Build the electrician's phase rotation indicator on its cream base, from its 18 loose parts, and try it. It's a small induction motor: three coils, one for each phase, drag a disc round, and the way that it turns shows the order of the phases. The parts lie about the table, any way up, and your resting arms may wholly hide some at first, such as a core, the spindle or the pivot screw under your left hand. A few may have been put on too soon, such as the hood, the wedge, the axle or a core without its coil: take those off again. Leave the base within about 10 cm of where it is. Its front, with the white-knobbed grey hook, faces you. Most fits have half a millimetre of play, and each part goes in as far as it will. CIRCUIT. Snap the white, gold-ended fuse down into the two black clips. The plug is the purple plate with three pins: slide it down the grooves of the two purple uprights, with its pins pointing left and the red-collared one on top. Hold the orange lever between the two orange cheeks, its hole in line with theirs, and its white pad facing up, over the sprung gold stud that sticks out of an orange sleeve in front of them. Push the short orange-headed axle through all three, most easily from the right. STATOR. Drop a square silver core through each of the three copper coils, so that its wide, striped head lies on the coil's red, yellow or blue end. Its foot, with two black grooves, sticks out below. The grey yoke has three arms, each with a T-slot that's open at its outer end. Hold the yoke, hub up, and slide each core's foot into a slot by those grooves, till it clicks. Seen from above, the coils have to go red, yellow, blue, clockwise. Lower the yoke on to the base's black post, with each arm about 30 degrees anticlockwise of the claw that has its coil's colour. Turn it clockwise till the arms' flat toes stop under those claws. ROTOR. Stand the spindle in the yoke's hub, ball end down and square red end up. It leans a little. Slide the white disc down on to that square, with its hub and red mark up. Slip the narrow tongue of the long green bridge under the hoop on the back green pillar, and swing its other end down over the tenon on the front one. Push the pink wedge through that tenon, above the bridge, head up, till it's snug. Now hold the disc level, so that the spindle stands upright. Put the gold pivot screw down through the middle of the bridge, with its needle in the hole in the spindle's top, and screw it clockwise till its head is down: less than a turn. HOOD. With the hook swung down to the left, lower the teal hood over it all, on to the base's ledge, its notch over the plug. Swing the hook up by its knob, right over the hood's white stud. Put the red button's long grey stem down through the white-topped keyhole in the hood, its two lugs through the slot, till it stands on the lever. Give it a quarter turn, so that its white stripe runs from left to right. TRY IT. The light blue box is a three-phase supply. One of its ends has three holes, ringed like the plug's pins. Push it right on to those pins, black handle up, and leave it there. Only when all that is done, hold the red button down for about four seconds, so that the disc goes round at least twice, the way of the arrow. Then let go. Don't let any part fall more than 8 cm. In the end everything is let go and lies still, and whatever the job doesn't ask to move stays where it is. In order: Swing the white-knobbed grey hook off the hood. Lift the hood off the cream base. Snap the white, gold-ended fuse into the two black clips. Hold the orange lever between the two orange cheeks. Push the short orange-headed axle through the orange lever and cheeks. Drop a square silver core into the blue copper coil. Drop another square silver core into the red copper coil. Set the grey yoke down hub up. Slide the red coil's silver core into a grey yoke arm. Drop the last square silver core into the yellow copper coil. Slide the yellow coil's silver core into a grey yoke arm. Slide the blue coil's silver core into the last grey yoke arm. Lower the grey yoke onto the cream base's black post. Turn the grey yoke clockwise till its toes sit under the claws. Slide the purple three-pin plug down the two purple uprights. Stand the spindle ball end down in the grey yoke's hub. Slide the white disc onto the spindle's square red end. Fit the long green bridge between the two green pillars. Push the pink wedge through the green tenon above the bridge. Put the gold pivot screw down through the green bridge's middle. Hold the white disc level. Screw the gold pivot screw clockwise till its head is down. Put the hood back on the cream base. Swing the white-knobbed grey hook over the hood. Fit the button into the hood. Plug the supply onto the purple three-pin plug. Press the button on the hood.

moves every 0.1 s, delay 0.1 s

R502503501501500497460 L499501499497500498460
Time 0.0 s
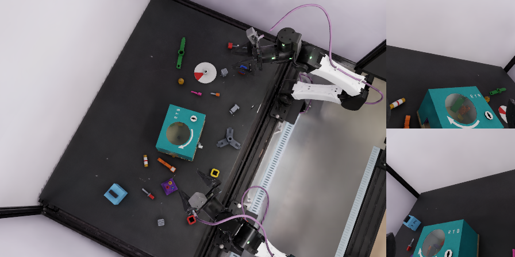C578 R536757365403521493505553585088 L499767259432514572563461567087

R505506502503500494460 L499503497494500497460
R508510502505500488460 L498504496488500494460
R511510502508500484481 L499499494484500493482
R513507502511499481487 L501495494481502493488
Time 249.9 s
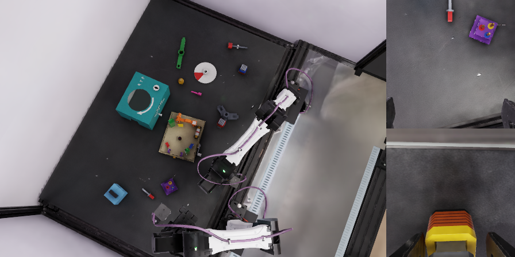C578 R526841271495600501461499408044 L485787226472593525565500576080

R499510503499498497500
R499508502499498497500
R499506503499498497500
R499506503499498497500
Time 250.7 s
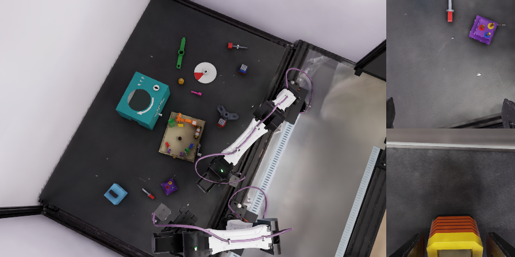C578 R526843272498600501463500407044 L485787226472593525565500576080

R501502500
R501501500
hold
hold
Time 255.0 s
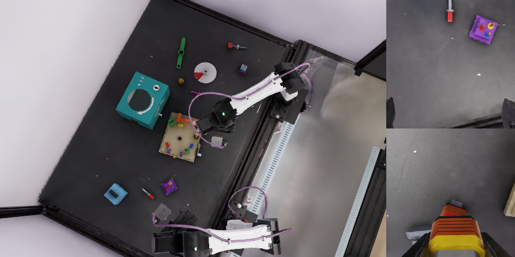C578 R532824320505600504402504519032 L485787226472593525565500576080

R496485528497529506490
R496486529498529506490
R496486529498529507490
R497488530498529507490
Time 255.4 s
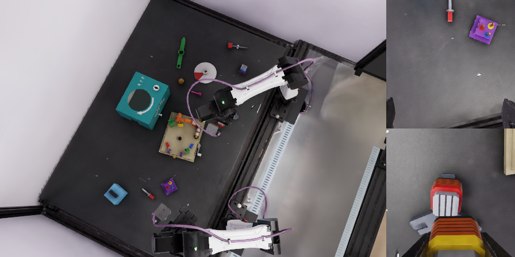C578 R532824331505600503413503549032 L485787226472593525565500576080

R497489532498529507490
R496491534498529507490
R495493535499529507490
R495499532499526506490
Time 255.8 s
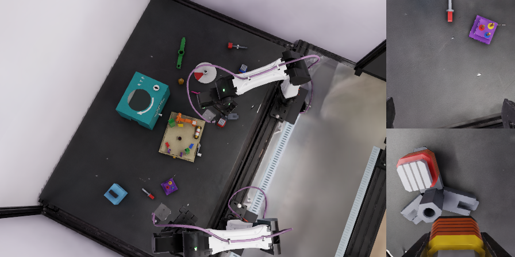C578 R534825341505600502428502569032 L485787226472593525565500576080

R495503528499523507490
R493506518499518507490
R491506510499513507490
R488508503499508508490
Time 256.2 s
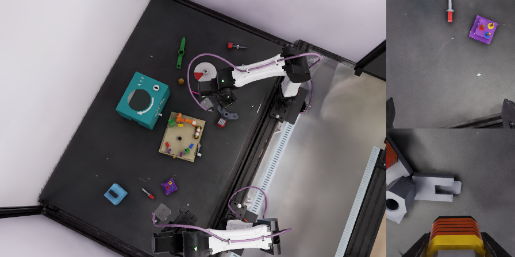C578 R536830350507600502447502585032 L485787226472593525565500576080

R488510500499505508490
R489513500499503507490
R488508500499502506490
R487506500499501506490
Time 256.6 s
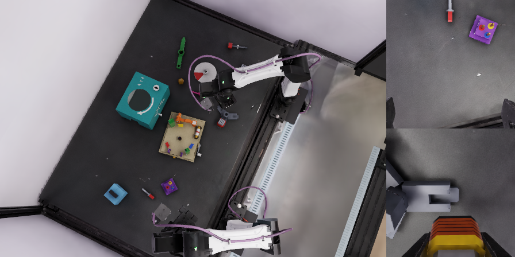C578 R536835350504600501450501586032 L485787226472593525565500576080

R488506500499501505490
R490508500500500504490
R491508500500500504490
R491507500500500504490
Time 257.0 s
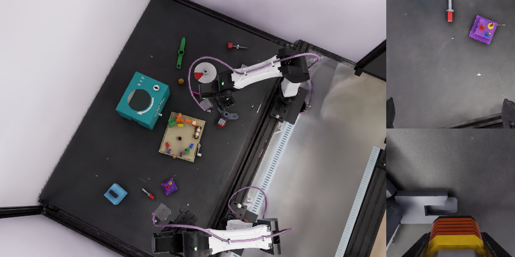C578 R535838350503600501450501586032 L485787226472593525565500576080

R491506500499500504490
R491504500499500504490
R491502500499500503490
R492500500500500503490
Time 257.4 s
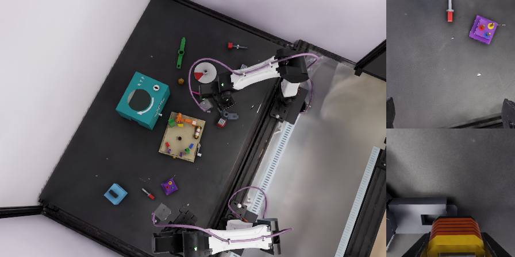C578 R534840350502600501450500586032 L485787226472593525565500576080

R492499500500500503490
R492498500500500503490
R492498500499500503490
R493498500
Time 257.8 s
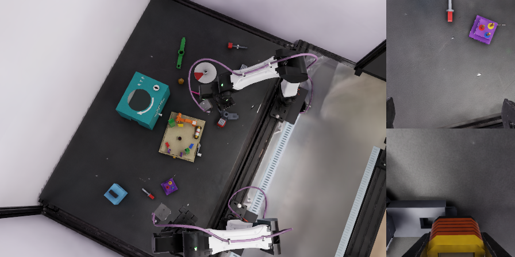C578 R534840350502600501450500586032 L485787226472593525565500576080

R494498500
R495498501
R497498500
R498498500
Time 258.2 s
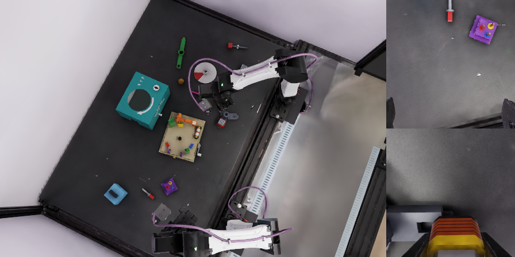C578 R533840350500600501450499587032 L485787226472593525565500576080

R498497500
R498498500
R498498500
R498498500
R498498499
R499498499
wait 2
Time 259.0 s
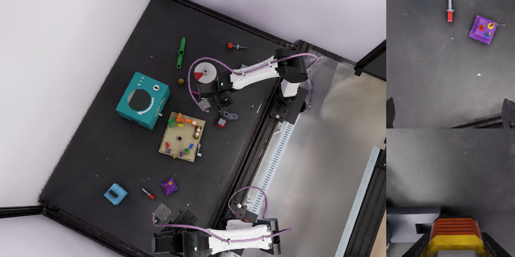C578 R532840350500600500450500587032 L485787226472593525565500576080

hold
R500500499
R500501498502499499490
R500502499
R501503499
R502503500
R502503499
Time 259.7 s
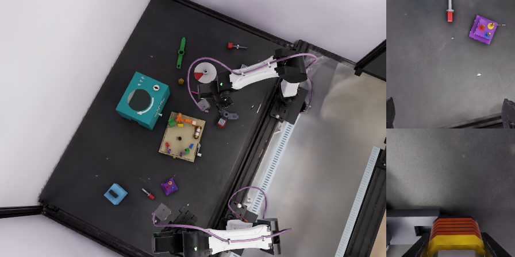C578 R532840350500600500450500587032 L485787226472593525565500576080

R502503499
R502503499
R502503499
R502503499
R502503499
R502502499
R501502500
R501501501
R501502502
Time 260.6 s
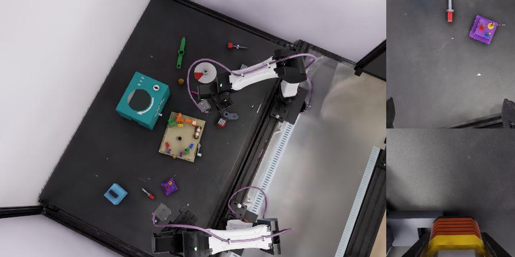C578 R532841350500600501450500586032 L485787226472593525565500576080

R501501502
R501501501
hold
hold
hold
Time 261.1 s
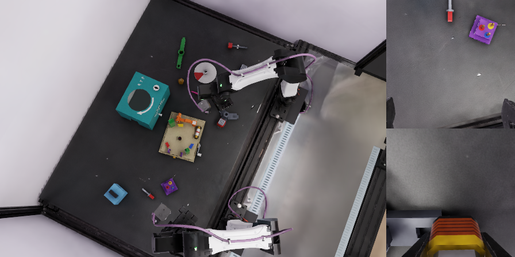C578 R532841350500600502450499586032 L485787226472593525565500576080

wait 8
R502501499
R502500499
R503500498
R503500497
R504500496
R505500494
R506500493
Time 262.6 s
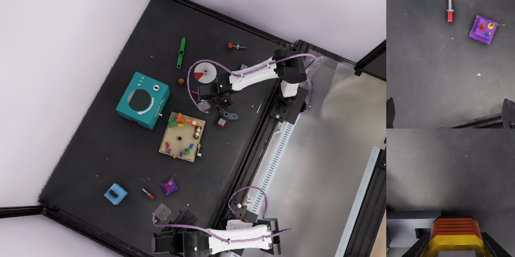C578 R532841350500600503450497587032 L485787226472593525565500576080

R507500491
R507500491
R508500490497499499490
R508500491497499499490
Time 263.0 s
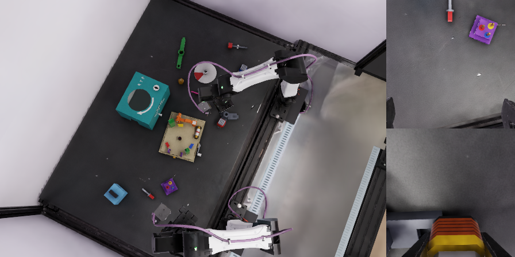C578 R532841349499600505450495587032 L485787226472593525565500576080

R508500492497499499490
R507500493497500498490
R507500493497500498490
R507500493496500498490
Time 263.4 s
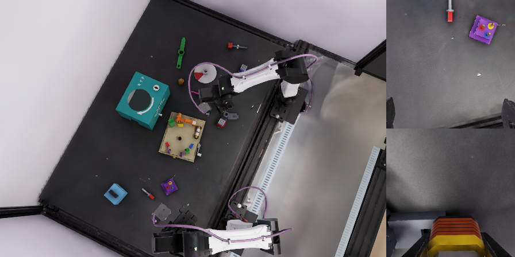C578 R532841349498600505450495587032 L485787226472593525565500576080

R507500494496500498490
R506501494497499498490
R506500494497499498490
R506500494497499498490
R505500494497500498490
R505500494497500498490
R506500494497500498490
R506500493497500498490
R506500493497499498490
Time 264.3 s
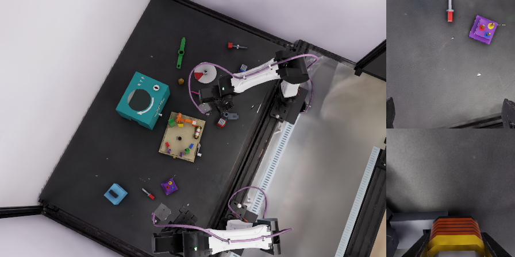C578 R533841348498600505450495587032 L485787226472593525565500576080

R506500493497499498490
R506500494497499498490
R506500494497500498490
R506500494497500498490
R506500494497500498490
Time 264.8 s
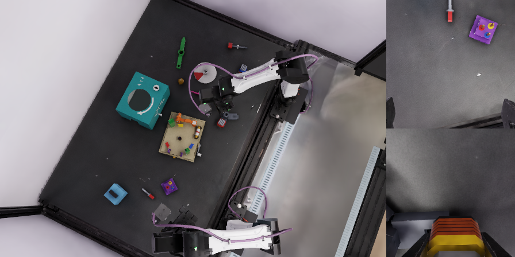C578 R533841348498600505450495587032 L485787226472593525565500576080

R506500495497499498490
R506500495497499498490
R506500495497499498490
R505500495497499498490
R505500495497499498490
R504500496497499499490
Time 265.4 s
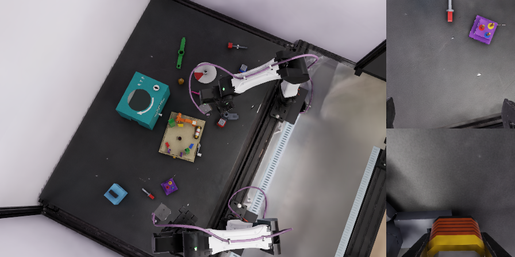C578 R533841347499600504450496587032 L485787226472593525565500576080

R503499498
R502499499
hold
hold
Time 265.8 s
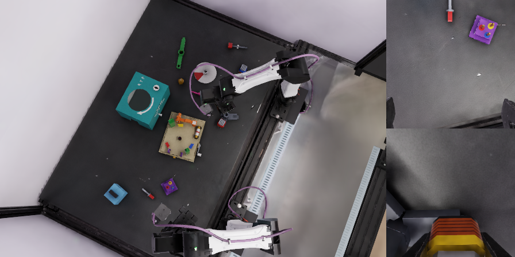C578 R534841346499600501450499587032 L485787226472593525565500576080

hold
R501499501500500500514
R501500500500500500509
R501492500500500500509
R497483502
R495475502502500503500
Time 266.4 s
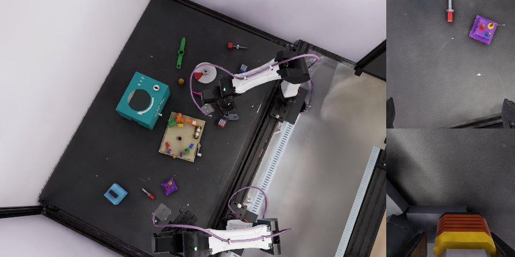C578 R537841346503600500450502587041 L485787226472593525565500576080

R492468501502500504500
R488470499502500506500
R488476497502501506500
R490483496502501506500
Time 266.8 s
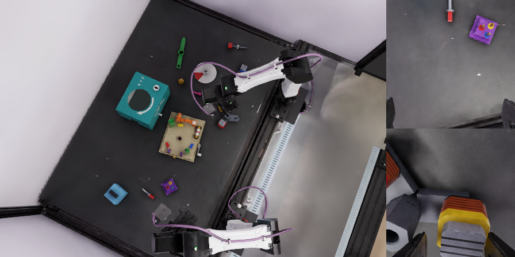C578 R539837345505600500449503586041 L485787226472593525565500576080

R490485495502501506500
R489485494501502506500
R487486497501503507500
R486487499501503507500
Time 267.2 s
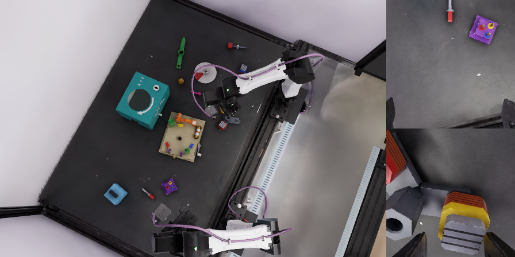C578 R541835343506600500448503585041 L485787226472593525565500576080

R485488501501503507500
R484488501501503507500
R484489501501502507500
R484489501501502507500
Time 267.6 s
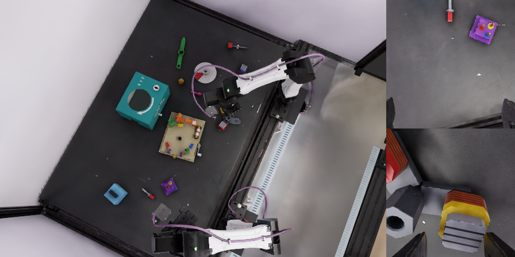C578 R541835343506600500448503586041 L485787226472593525565500576080

R485489501502502507500
R487491502502502506500
R492496502502501504500
R496500503
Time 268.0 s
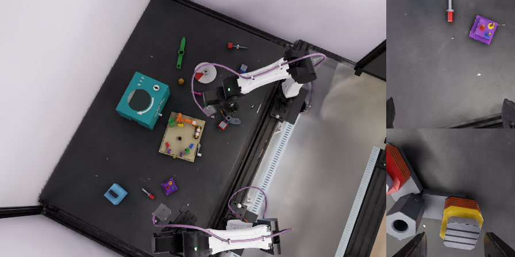C578 R538832342501600499450501587041 L485787226472593525565500576080

R498501503
R498501503
R498501502
R499501501
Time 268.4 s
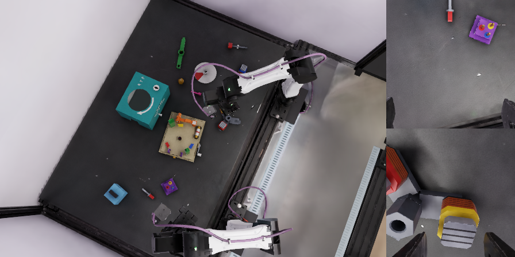C578 R537832343501600501450500587041 L485787226472593525565500576080

R499501501
hold
hold
hold
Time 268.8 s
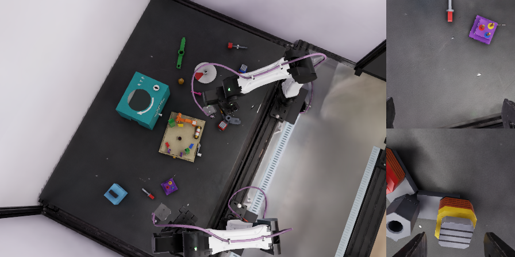C578 R537832343500600501450499587041 L485787226472593525565500576080

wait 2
R501503499
R502506499500501499500
R503505496499504499500
R506504494499506499500
R508504494500506498500
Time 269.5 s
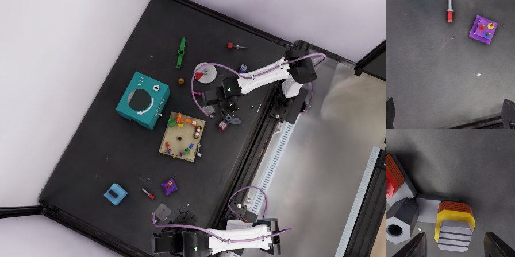C578 R536832342499600501452499588041 L485787226472593525565500576080

R509503493500507498500
R511502494500508498500
R511502495500507498500
R510502498500506498500
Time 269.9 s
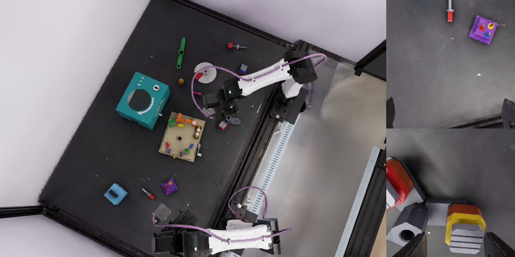C578 R537832340499600501456499590041 L485787226472593525565500576080

R510502500500504498500
R509503501500503497500
R509503501500502497500
R510503501500501497500
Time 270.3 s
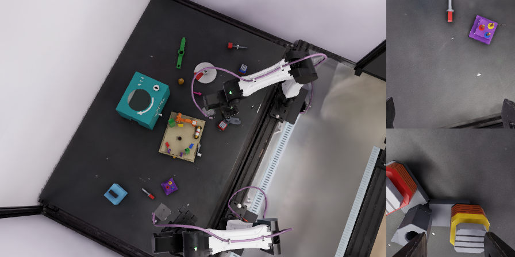C578 R537832339498600501459499591041 L485787226472593525565500576080

R509503501
R508502501
R505501500
R503500500
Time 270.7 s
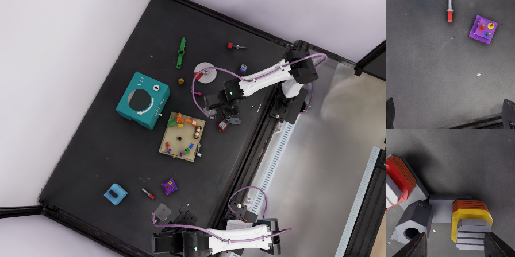C578 R538833340500600501459499591041 L485787226472593525565500576080

hold
hold
hold
hold
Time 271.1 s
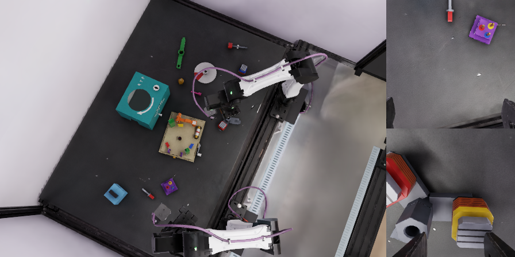C578 R539833340500600501460499591041 L485787226472593525565500576080

R500500499500500500540
R500500499500500500540
R500500499500500500532
R500500499500500500508
